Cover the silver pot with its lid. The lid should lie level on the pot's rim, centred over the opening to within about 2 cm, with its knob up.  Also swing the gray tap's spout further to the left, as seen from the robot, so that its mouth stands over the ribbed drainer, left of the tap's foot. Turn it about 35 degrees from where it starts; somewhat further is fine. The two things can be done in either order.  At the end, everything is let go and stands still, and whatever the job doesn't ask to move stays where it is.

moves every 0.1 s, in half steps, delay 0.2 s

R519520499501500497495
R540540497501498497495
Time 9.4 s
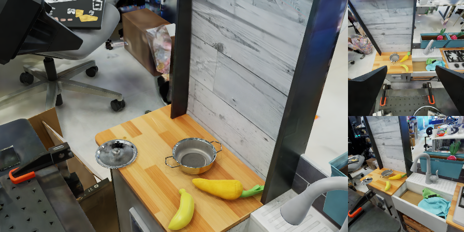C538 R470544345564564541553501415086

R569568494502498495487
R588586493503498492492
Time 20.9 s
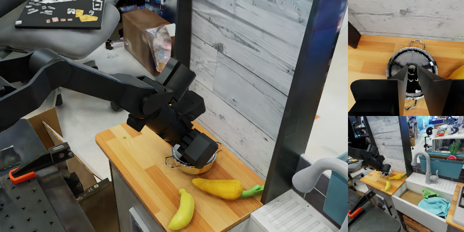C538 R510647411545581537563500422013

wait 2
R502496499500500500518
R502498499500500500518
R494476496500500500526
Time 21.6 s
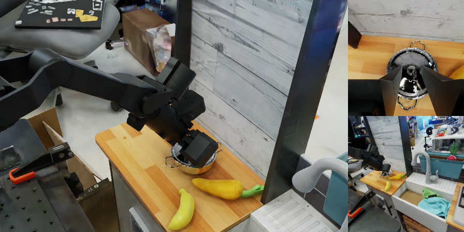C538 R510647411545581537563500423035

R449434458500500500517
R453450463498500501517
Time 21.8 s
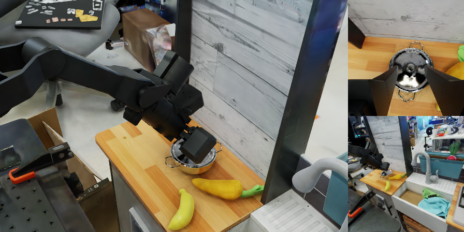C538 R508641410545581537563500423050

R468466474
R484484487
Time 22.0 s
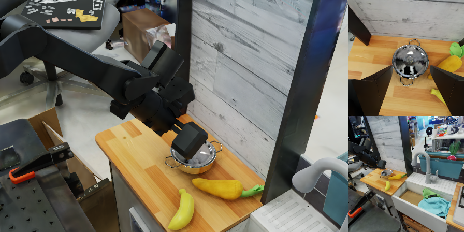C538 R504636406545581537564500423066

R493498494
hold
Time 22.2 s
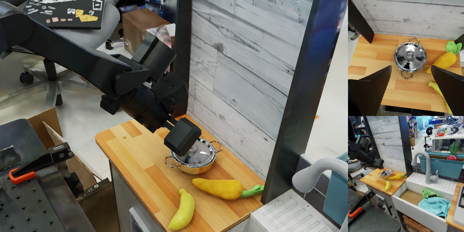C538 R501632404545581537564500423070

hold
hold
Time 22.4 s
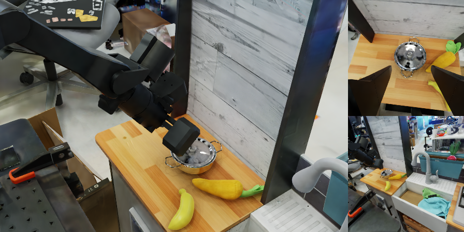C538 R500631403545581537564500423070

hold
hold
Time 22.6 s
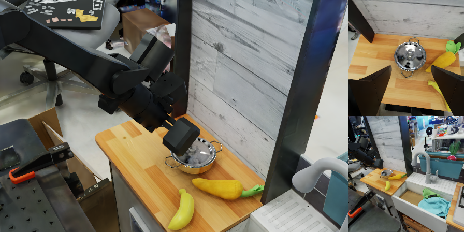C538 R500631403545581537564500423070

hold
hold
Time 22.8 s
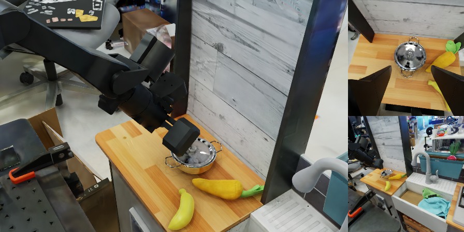C538 R500631403545581537564500423070

hold
hold
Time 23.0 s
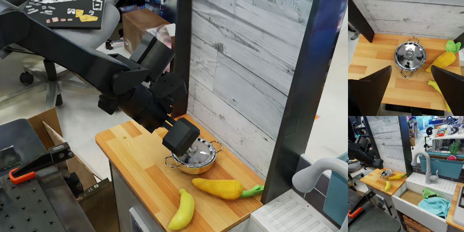C538 R500632403545581537564500423070

hold
hold
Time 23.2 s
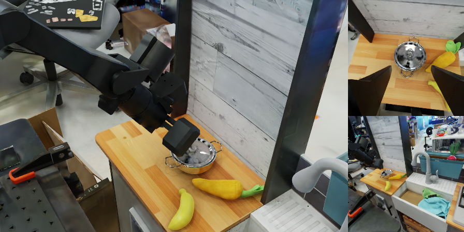C538 R500632403545581537564500423070

hold
hold
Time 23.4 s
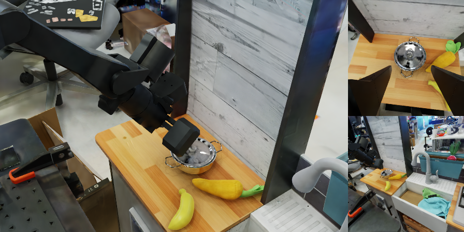C538 R500632403545581537564500423070

done
